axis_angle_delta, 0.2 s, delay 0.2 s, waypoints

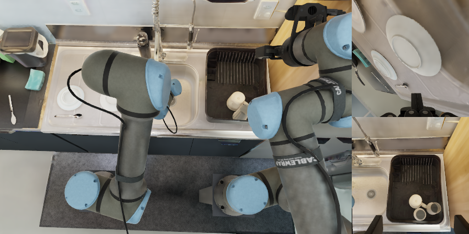R 380 -315 598, 46 1 -89, 0 -100 -1, 88. L 429 237 90, -1 82 -57, -60 -46 -65, 0. Camera -13 -42 1204, 31 2 -95, 3 -100 -1

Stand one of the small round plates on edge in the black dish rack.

left position: 2.1 -1.3 -3.7; rotation: 0.49 -0.83 0.27 24.9
